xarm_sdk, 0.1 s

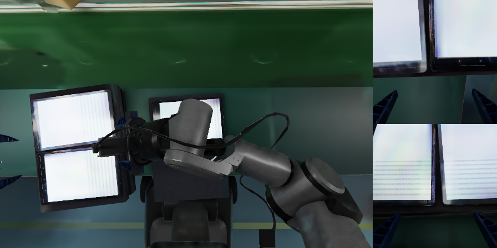R 268 188 172, -8 70 -71, 99 12 0, 99. L 226 500 175, 3 -27 -96, -99 -11 0, 99. Camera 300 -1 734, 4 1 -100, -1 -100 -1
right.set_servo_cartesian([268.0, 188.0, 172.2, 179.9, -44.4, 96.7])
right.set_gripper_position(825)
left.set_servo_cartesian([226.0, 500.3, 174.7, -179.8, -16.1, -83.5])
left.set_gripper_position(823)

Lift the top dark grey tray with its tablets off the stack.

right.set_servo_cartesian([267.3, 189.2, 166.9, 180.0, -44.4, 96.7])
right.set_gripper_position(828)
left.set_servo_cartesian([226.4, 500.7, 169.6, -179.7, -16.1, -83.4])
left.set_gripper_position(833)
